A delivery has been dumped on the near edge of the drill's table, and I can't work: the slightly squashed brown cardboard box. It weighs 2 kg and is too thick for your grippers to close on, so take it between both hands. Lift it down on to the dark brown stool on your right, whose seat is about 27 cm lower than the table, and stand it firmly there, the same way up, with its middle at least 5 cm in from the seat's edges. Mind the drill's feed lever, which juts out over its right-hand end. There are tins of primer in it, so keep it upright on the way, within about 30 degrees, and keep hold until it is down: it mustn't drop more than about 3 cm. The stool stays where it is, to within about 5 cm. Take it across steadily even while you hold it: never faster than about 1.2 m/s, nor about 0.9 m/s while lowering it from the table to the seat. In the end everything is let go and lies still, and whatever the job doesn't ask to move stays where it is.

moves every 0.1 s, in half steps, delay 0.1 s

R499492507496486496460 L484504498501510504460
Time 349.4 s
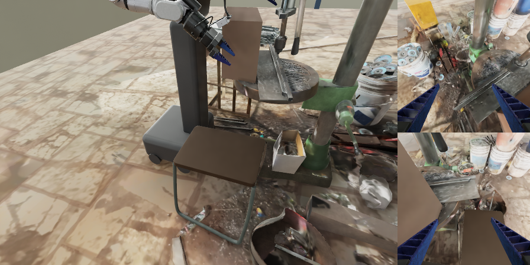C541 R532591469578559478473501404104e418526501 L609560580563558448435503424103e510535646

R498486516490472490460 L467508498501522507460
R493482521485458487460 L455512505503530511460
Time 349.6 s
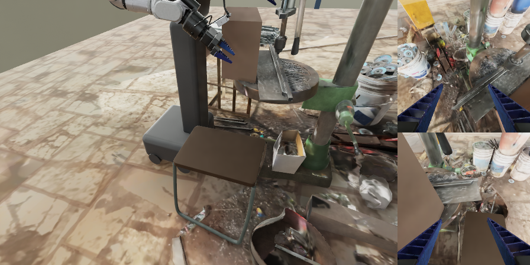C541 R532589471582555484483498402070e415523494 L605561578556559443428501431070e511532648

R491478525485450484460 L445516507504536516460
R490478527483448483460 L443516508506538517460
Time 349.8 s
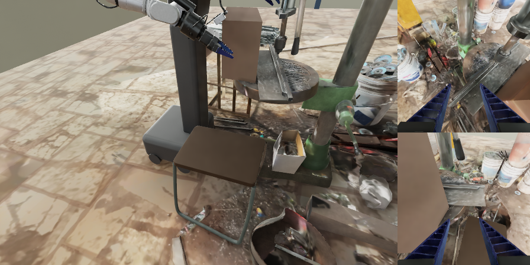C541 R532587473586550494496494400050e413519485 L600561578548562437421499439049e511528651

R493478527482446482460 L443516508506538517460
R493476530482446482474 L442516507504538516475
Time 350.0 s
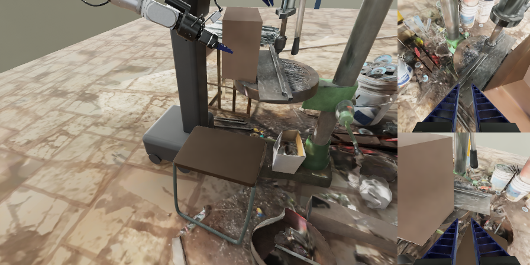C541 R531584476590544508515487402017e414512471 L594563578534565432413494451016e513524654

R491476528480446483492 L442516504503538517493
R493478530482446484500 L443516503503540517500
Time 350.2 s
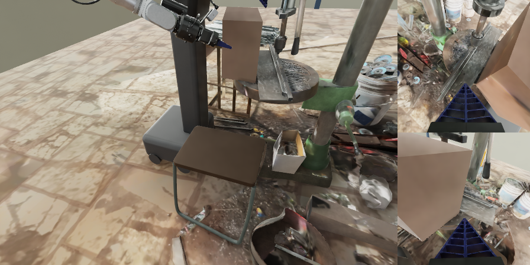C541 R531581479589538523533479408000e418506458 L587565579519568429407490465000e516521656

R494476528483446483500 L442516501504540516500
R493476527482448482500 L441514502503540517500
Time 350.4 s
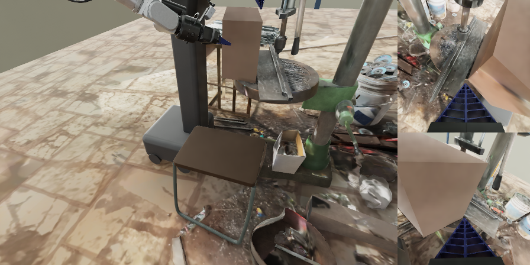C541 R530577483584533542552468421000e426501447 L579567579501570428403483482000e522519657

R491476525482448482500 L439514501503540517500
R493478524483452483500 L448512501503534514500
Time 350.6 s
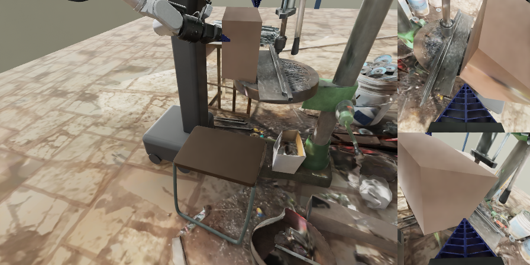C541 R529574487577531556564459435000e432498440 L572568579485570430403477497000e526518657

R496482518485458484500 L453510501501532513500
R497486514490470490500 L466508500501524510500e526520486
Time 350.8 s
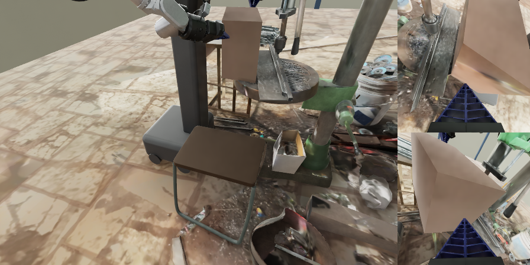C541 R529572488571530564569453445000e436496437 L568569579477570432404474506000e529518657

R497490508493478493500 L477506500501516507500e517522486
R497496506496488496500 L490502499500508503500
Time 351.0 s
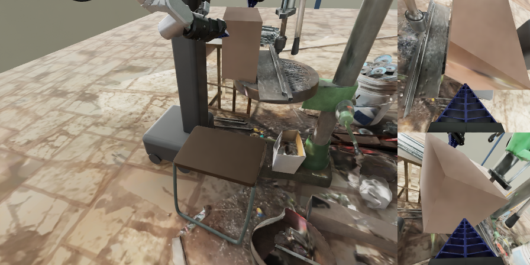C541 R528570490564530571573449455000e439495435 L564570579468569435406470514000e531520655

hold
hold
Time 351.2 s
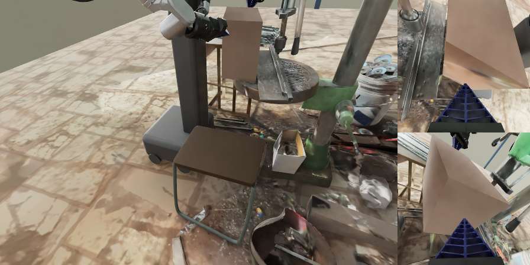C541 R528570490563530571573448457000e440495434 L564570579467569436406470515000e532520655

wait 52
R507502510 L499500490
R515504521500502500500 L496502479
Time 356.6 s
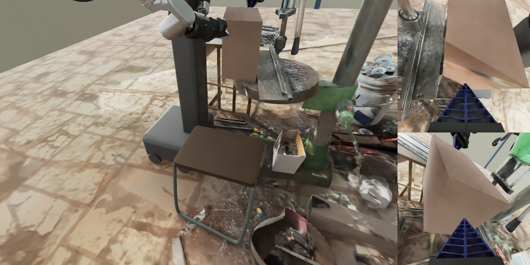C541 R528571490563531571574448457000e440495434 L564570579467569436406470515000e532520655

R518500530 L494502475
R518498535 L492500472500502500500
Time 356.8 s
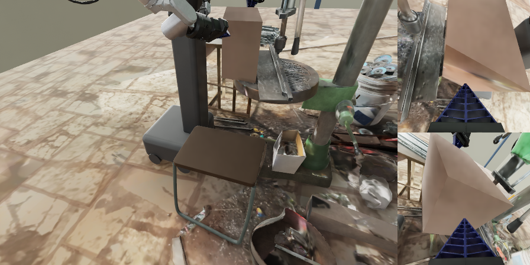C541 R530572492564531571573448457000e440497434 L564570577467569436406469515000e533521655

R520498537501502501500 L490500470
R515496530 L493500476
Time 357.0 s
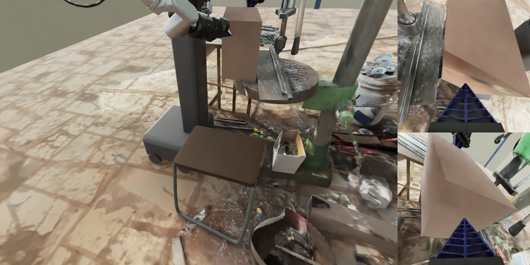C541 R532572495564531570573448456000e441499434 L563570574466569436406469516000e534521654

R511496526 L492500480e503518489
R513496524 L490500479e501520487
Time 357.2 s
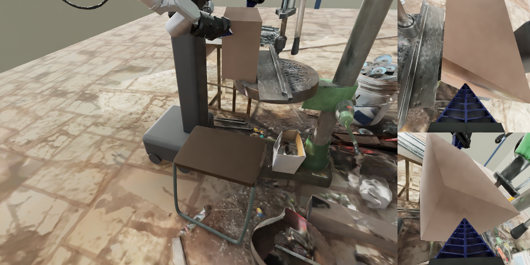C541 R533572498564532570573448456000e441500434 L562570572466569436406469516000e534522653

R511494523 L490498479
R510494521 L492498480
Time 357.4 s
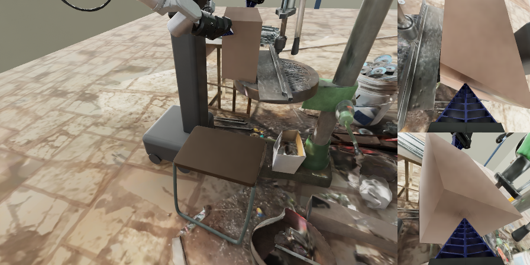C541 R534572500564532570573448456000e442502434 L561570570467570436406469516000e534524652

R508492523 L490496479
R506488525 L487492479
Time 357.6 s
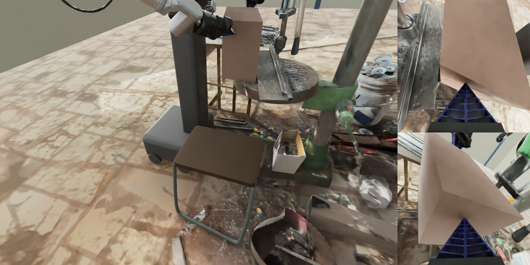C541 R536573500564533569573448456000e442502434 L561571570467571437406470515000e535524652

R503484525 L486488477
R498480524506498497500 L486486477494502503500
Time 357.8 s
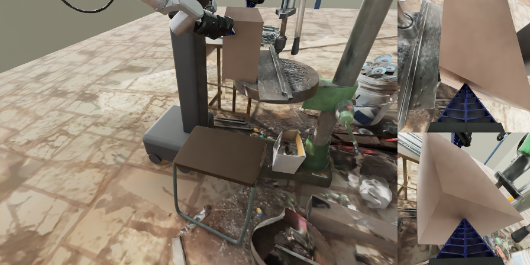C541 R537573500565534568573448456000e443502434 L561571569468572438406470514000e535524652

R497476525506496497500 L486482477494504503500
R497472525506496497500 L486480477493502501500
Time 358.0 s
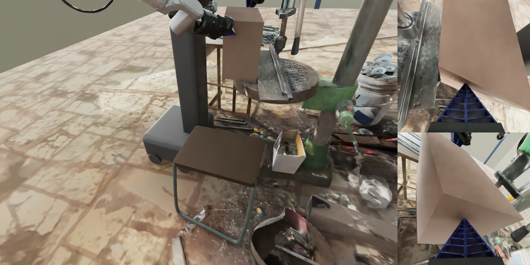C541 R537573500565534568573448456000e443502434 L561570569468572439406470515000e536524652

R497466528509496497500 L486474477491502503500
R498460530510496496500 L487470476491502503500
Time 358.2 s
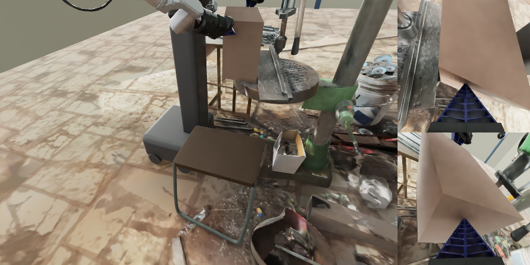C541 R536573500565535567573448457000e443501434 L561570569467572439406470515000e536524652

R501452533509496494500 L487462476491502503500
R503444537509496494500 L487460476490502501500
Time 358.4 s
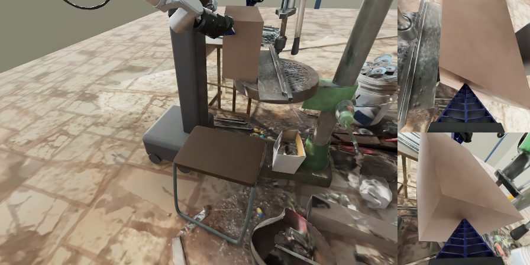C541 R536572499565536567573448456000e442500434 L560568568467572439406469515000e537523652

R503436540511494494500 L490460476492502500500
R501434541513492493500 L489460474491500503500
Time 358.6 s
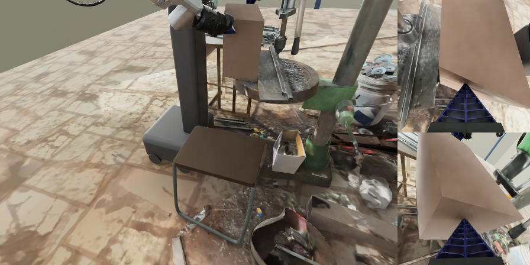C541 R537570499566538566574449456000e442498433 L560565568467572439406470515000e537522652

R500444542511492492500 L489468477491502503500
R498452544511492492500 L487478479490502501500
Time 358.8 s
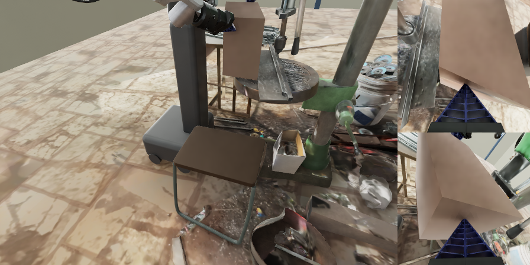C541 R537569499566538565574448456000e443496433 L560564568467573439406470515000e538522653

R500456542514492492500 L489482477490502501500
R500456542514492492500 L487482476491500503500
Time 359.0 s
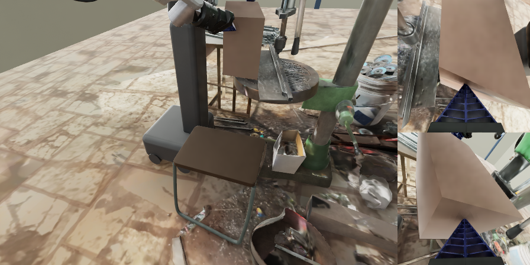C541 R537568499566538565574448456000e442496433 L560563568467573440406470515000e538522653

R500456542513492493500 L487484476490500504500
R500456542513492493500 L489484477490502501500
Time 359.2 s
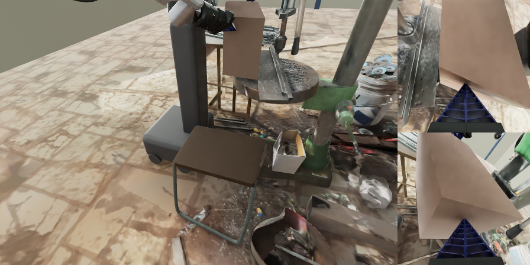C541 R537569499566538565574448456000e443496433 L560563568467573440406470514000e538521653

R500456542513492490500 L489484477490502501500
R498454544513492490500 L489484477489502503500
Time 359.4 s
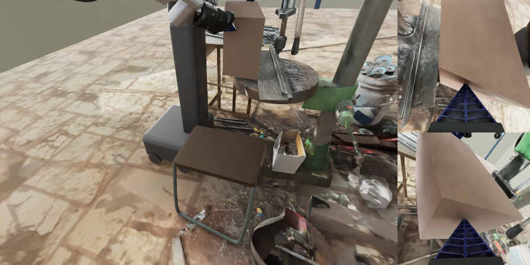C541 R537569499566538565574448456000e443496433 L560563568467573440406470515000e538522653

R498454544514492492500 L489484477490500504500
R500454542514492492500 L489484477491500503500
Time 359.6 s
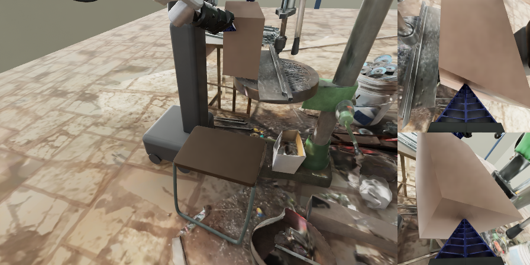C541 R537569499566538565573448456000e442496433 L560563568467573440406470515000e538522653

R500454542514492492500 L489484477491500503500
R500454542514492492500 L489484477491502503500
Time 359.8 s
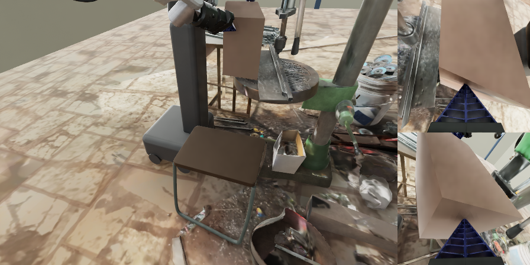C541 R537569499566538565573448456000e442496433 L560563568467573440406470515000e538522653

R496454533513492493500 L485482467487504501500
R490454521511494492500 L479482456484504501500
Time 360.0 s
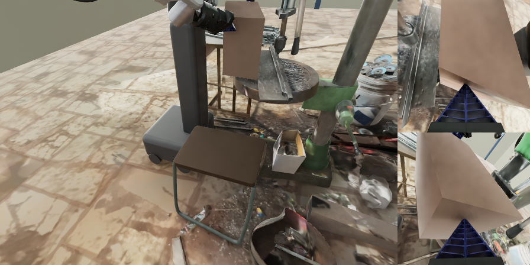C541 R537568499566538565573448456000e442496433 L560563568467573440406470515000e538522652

R487458515510494493500 L478480449482506501500
R487460515511494494500 L479478450482506501500
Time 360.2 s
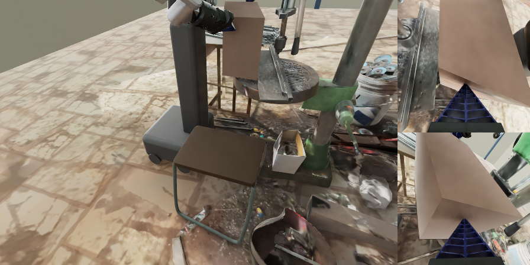C541 R536568497566538564573448456000e441494433 L559563566466572439406470517000e538523652

R489458514510494493500 L479478450482504501500
R489458514510494493500 L479480450482504501500
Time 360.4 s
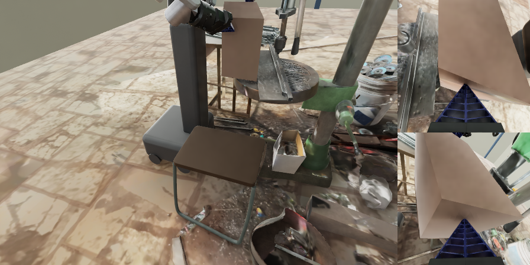C541 R534568494566539564573448456000e441492433 L558563563465570437406471520000e539524651

R490460513510494493500 L478480449483506500500
R490460513510494493500 L478478449483506500500
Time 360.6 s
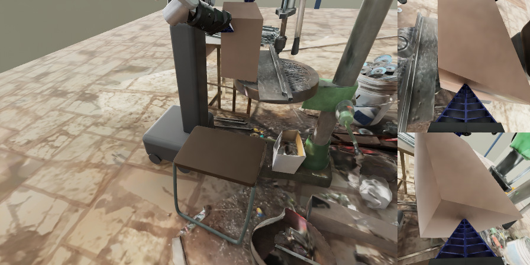C541 R533568491567540563573448456000e440490434 L556563560465568436407472522000e539525650

R489460511509494494500 L478476449482504501500
R490460513509494494500 L478478449482504501500
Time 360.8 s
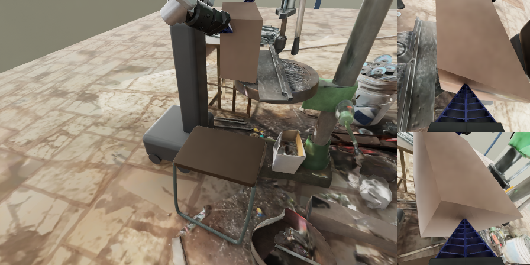C541 R532568488567541562573448456000e439487434 L555562557464566434407473525000e539527649

R490462513510494493500 L478478449483506500500
R493462518510494493500 L480478455483504500500
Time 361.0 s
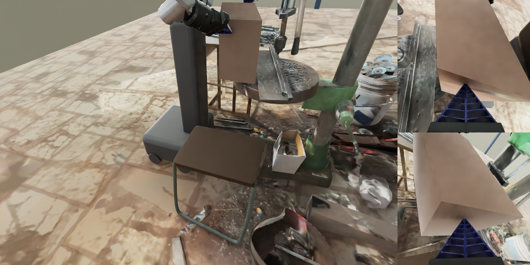C541 R530568485567542561573448456000e439485434 L553562554463565434407474527000e540528648

R493462518510494493500 L480476455483504500500
R493460516509494492500 L479478453484504498500
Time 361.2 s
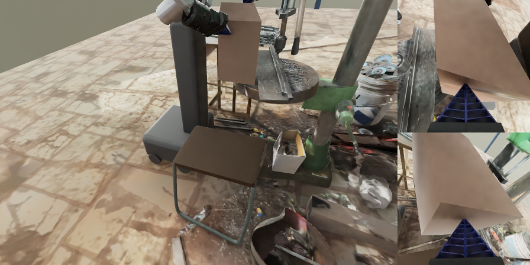C541 R530568483567543560573448455000e439484435 L553562552463564433407476528000e540529647

R491462511509494492500 L478478452484504498500
R493462513509494494500 L478476452483504500500
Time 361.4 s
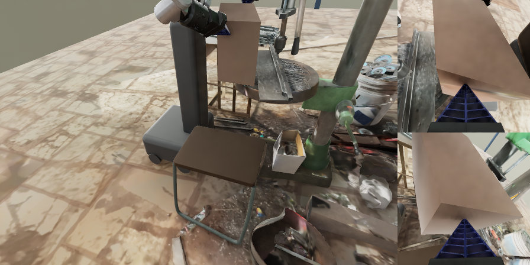C541 R528568480568544559573448455000e438481435 L551562549462563432407478531000e540531646

R493464513509496494500 L478476452483506500500
R493464513509494494500 L479476450483506500500
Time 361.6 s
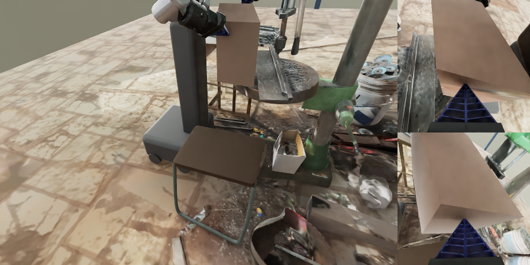C541 R527568478568545558573448455000e438480435 L550562547462562431408479532000e540532645

R493464513510494493500 L478476449483504500500
R497464517509494492500 L479476456486504500500
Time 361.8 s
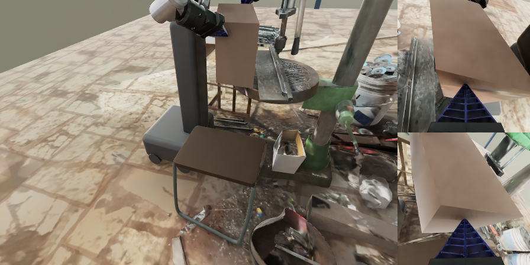C541 R526568475568546557573448455000e437478436 L549561544461560430408480534000e541533643

R496464518509494492500 L479476456486504500500
R494464517509494494500 L479476453486504497500
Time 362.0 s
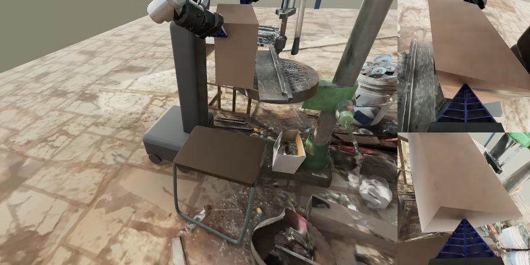C541 R525568473568546556572448455000e437478436 L548561542461560430409482536000e542534642

R494466514509494494500 L478474452484504498500
R496466516507494493500 L478474452484504498500
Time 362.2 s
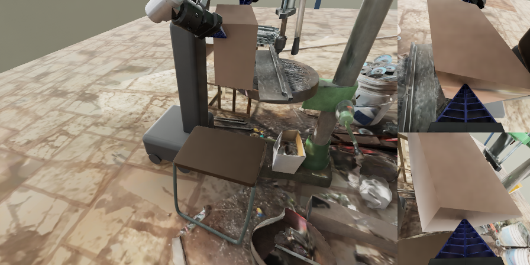C541 R524568470569548555572448455000e436476437 L547561539461559430409484537000e542535640

R496466516507494493500 L478474452486502497500
R496466516507494493500 L478474452486504500500
